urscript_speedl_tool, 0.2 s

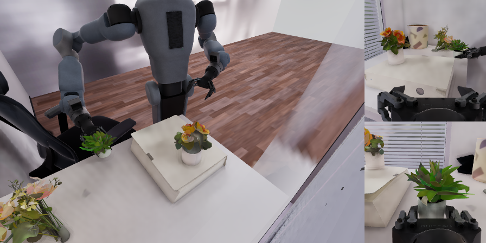R -307 535 476, 65 28 -70, -73 0 -68, 50. L 61 449 746, -50 32 -80, -85 0 53, 103. Camera 592, 0 63 78, 100 0 0

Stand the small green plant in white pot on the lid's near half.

speedl(in_tool([0.073, -0.044, 0.001, 0.07, 0.00, -0.02]), a=5) # right
rq_move(236) # right
speedl(in_tool([0.000, 0.000, 0.000, 0.00, 0.00, 0.00]), a=5) # left
rq_move(1) # left
